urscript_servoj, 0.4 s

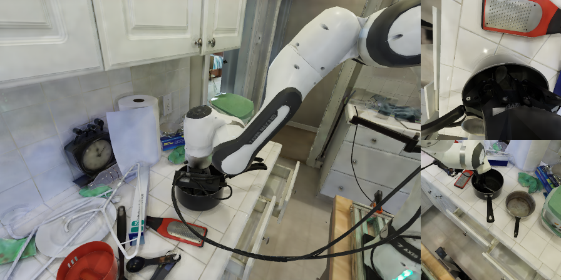R joints -4 30 13 -116 -26 146 98, 591 84 36, 3 -12 -99, 92 39 -2, 33. Camera 315 551 585, 40 -76 -51, -86 -50 7
servoj([-0.0694, 0.5271, 0.2336, -2.0331, -0.4518, 2.5398, 1.7188])
rq_move(155)

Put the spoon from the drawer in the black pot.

servoj([-0.0709, 0.5246, 0.2320, -2.0441, -0.4693, 2.5664, 1.7308])
rq_move(255)
